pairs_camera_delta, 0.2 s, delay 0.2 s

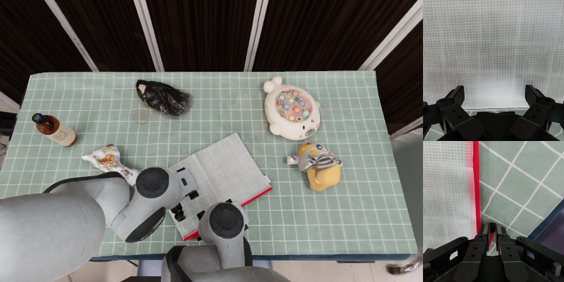R -9 291 792, -12 41 90, 52 80 -30, 9. L -124 199 842, 0 34 94, 48 83 -30, 85. Camera 872, 0 -35 -94

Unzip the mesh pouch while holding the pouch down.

R: position x=+51 y=-29 z=+4 rotation rx=+0.4 ry=+0.5 rz=-0.3 grip=-9 | L: position x=+0 y=+4 z=+6 rotation rx=-0.7 ry=-0.1 rz=+0.0 grip=-1
